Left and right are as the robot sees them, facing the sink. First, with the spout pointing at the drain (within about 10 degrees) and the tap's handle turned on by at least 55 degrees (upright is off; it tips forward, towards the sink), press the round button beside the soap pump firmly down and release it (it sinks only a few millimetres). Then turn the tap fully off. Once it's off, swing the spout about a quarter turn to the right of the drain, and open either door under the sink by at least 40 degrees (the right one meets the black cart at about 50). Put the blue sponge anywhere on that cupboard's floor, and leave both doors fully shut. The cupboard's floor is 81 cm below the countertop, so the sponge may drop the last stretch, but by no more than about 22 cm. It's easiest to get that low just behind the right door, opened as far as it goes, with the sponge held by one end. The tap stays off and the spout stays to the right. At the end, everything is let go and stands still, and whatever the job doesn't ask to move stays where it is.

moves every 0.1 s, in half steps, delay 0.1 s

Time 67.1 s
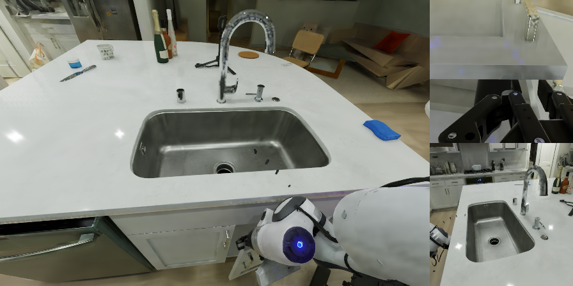C543 R537684309488594533406500465026e580531252

R500516474
R500508474498496500500
R504506471
R509506464496494499500
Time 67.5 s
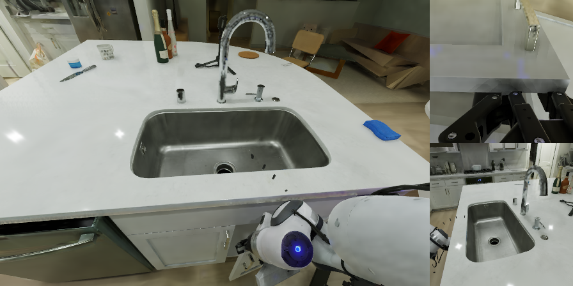C543 R537686307488594532407500463026e579534251

R514506458494492497500
R521504447489488495500
R527502436487486494500
R537500416483480492500
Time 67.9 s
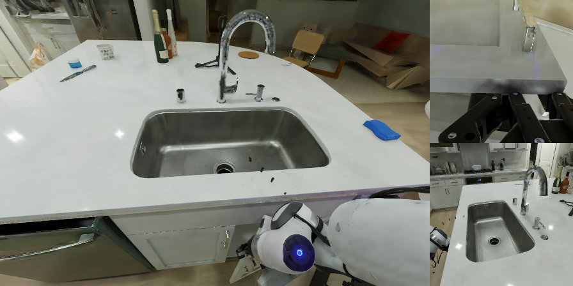C543 R537687303487595530409501460026e579534251

R545500401478476489500
R541500418483480490500
R545498415481480491500
R551498414482476488500
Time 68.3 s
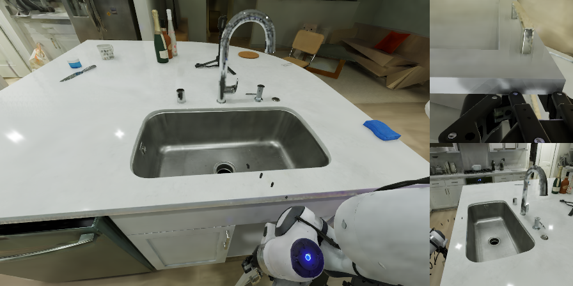C543 R541688293488597521413500451026e581530255

R543496431486480490500
R550496426486478488500
R558496423486476486500
R550494439488480488500
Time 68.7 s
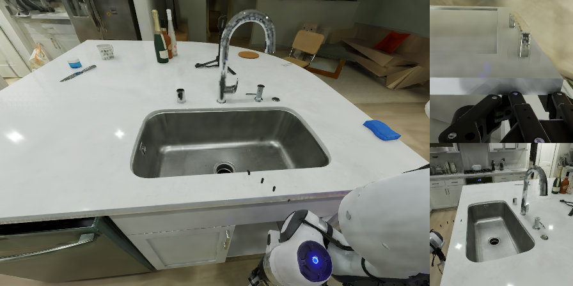C543 R545688283490599512418499443026e583527261

R557494433486478486500
R565492428486476484500
R557492444490480487500e528474543
R568492438488478486500e530474540
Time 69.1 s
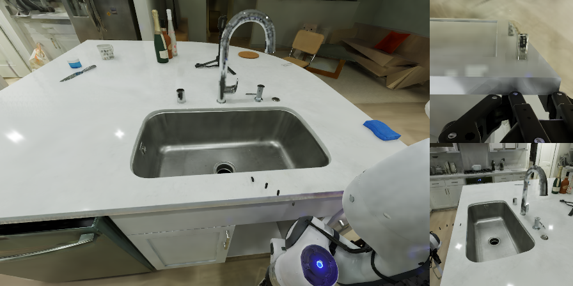C543 R550688274495600504424499435026e587524270

R574492435490476483500
R565490445492480485500
R565490447492482485500
R564490453494482487500
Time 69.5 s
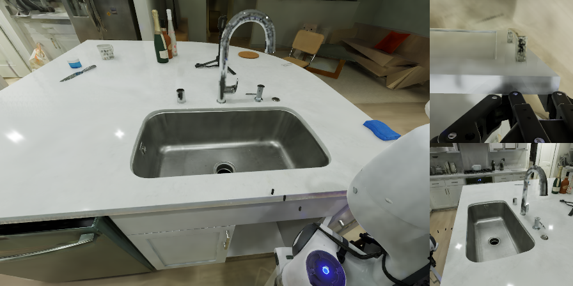C543 R557688265500600497432498427026e590523277

R563490457494484487500
R552490469496488488500
R549490473499490490500
R545490478501490492500
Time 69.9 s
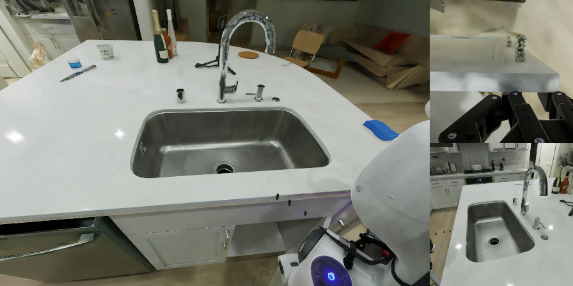C543 R562688261504600494437498423026e592522279

R545490478501492494500
R543490476501492494500
R536490481503492495500
R534490483503492495500
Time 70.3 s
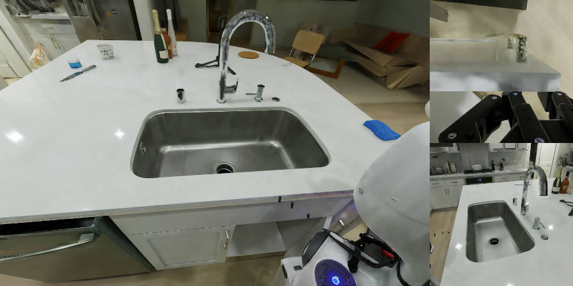C543 R565688258506600493439498421026e592522279

R534490485504492497500
R536490485502492498500
R534490485502494498500
R531490488
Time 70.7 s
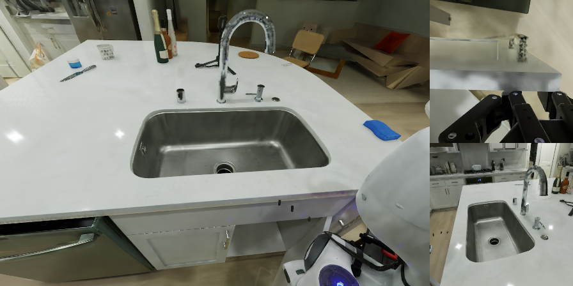C543 R567688257507600494443499418026e591522277

R525490490
R523490493
R521490493
R521490493
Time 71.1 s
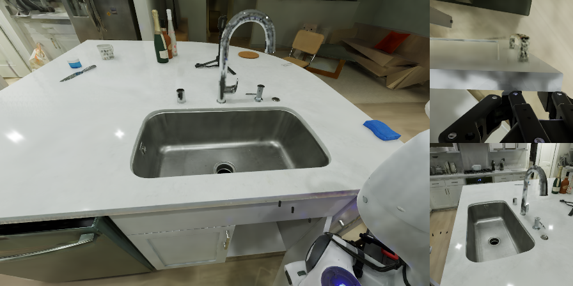C543 R568688256507600494443499418026e591521276

R517490492
R511492494
R506494497
hold
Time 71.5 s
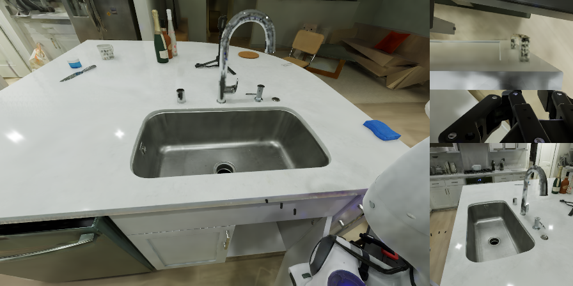C543 R570687255508600495443500418026e591520274

hold
R498504502
R498504500
R498504500
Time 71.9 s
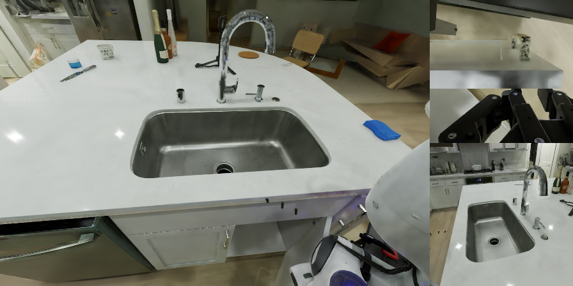C543 R570687255508600495443500418026e591519273

R498504500
R498504500
R498504500
R498504500
R498504500
R479468523503506506540
R458430546507512509540
R463390566508516511540
R480358575509516509540
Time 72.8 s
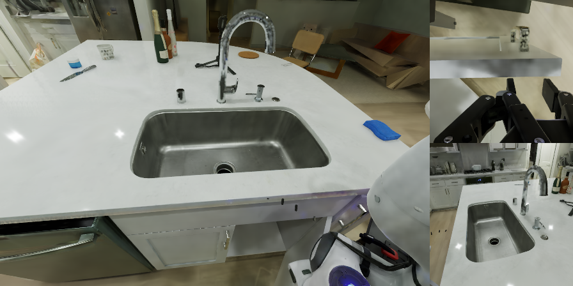C543 R565682259503600495439498421046e597515276

R512348575511512505540
R536350570510510501534
R549362560510506499525
R552374551510504497517
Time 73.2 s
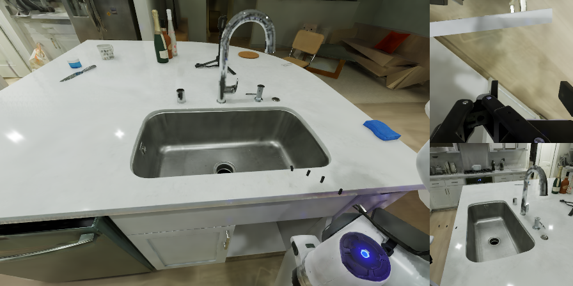C543 R562665269498600497433497426075e612503279

R551386549510502497509
R551392547510502497500
R549398548510502497500
R549402548512502496500
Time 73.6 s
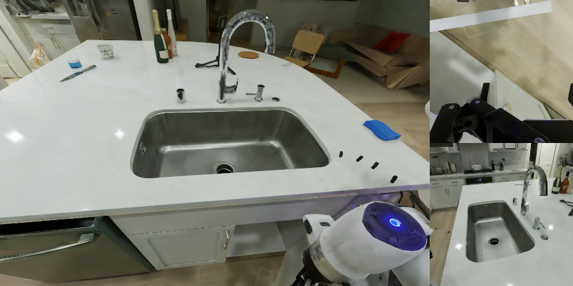C543 R564649275496600498430496429088e628491271

R550396552512502496500
R548388554512502498500
R544370558512502500500
R540356559512504502500
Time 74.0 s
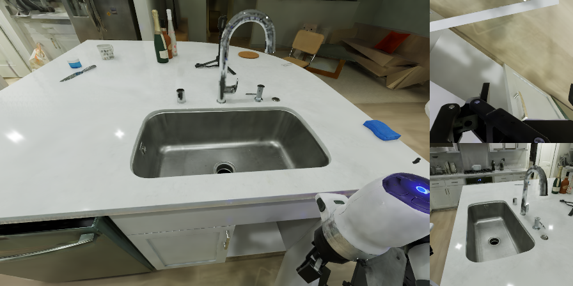C543 R568636283497600501427498432089e640485251

R543350563511504505500
R547350564507506505500
R554360569505506507500
R558370571503508508500
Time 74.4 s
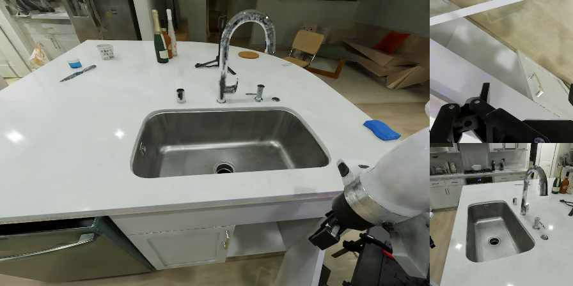C543 R574616296496600508424502436089e654485233

R560398566501506506500
R561422560501504504500
R561440560
R546462542498498500500
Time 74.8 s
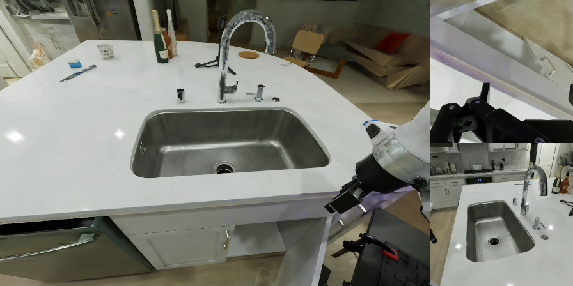C543 R582601307492599512419501441089e664488223

R546470544498500498500
R549476548498500498500
R559476559498500498500
R547480546
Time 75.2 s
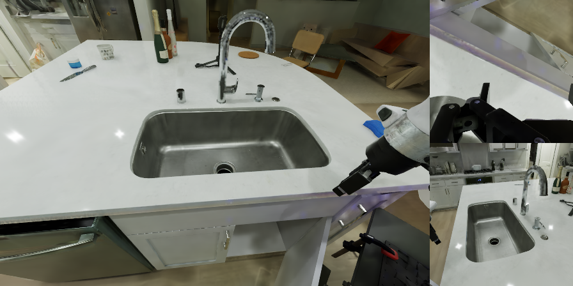C543 R589597316492599513417501444089e665489222

R551484547498498500500
R553488549498498498500
R561490558498500498500
R547494546
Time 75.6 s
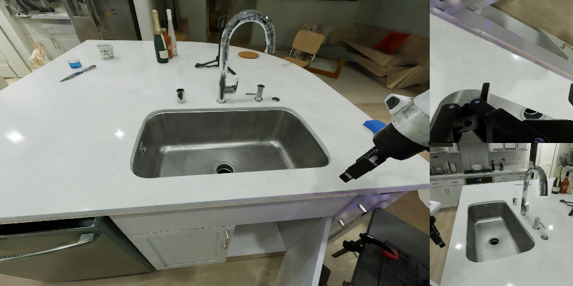C543 R597595324492599514416501446089e665489223

R547496550496498501500
R548500556496498501500
R556502567498498500500
R544504556
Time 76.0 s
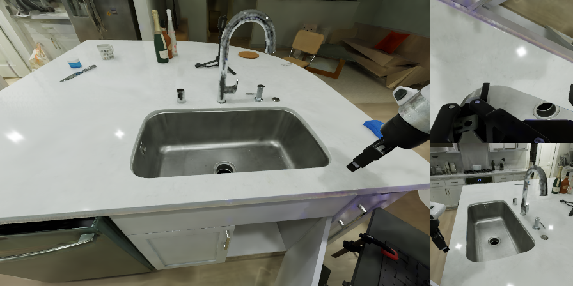C543 R606594332492599515414501449089e664488224

R545506560498498500500
R545506564498498500500
R555506573498500500500
R543506561
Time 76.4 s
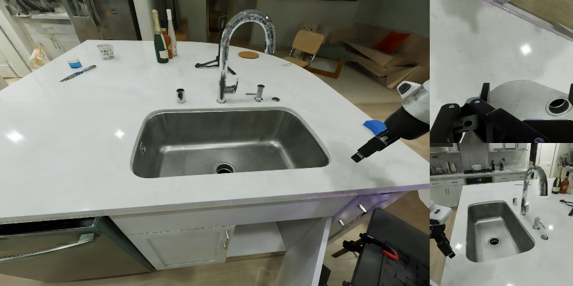C543 R614594340492598516413501451089e663487228

R545506562498498500500
R548506566500498500500
R555506575500498500500
R545506562
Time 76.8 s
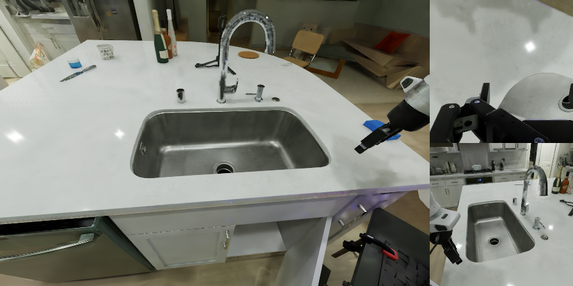C543 R622594349492598517411501454089e662485233

R547508564500498500500
R550508568500498500500
R557508575500500500500
R547506562
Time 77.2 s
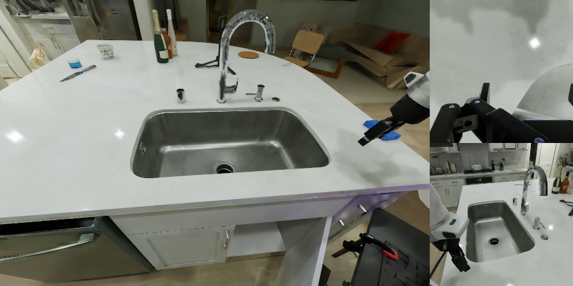C543 R630594357492598518410500456089e661484239

R549508562500498500500
R553508565502498502500
R562508570505498503500
R550508558
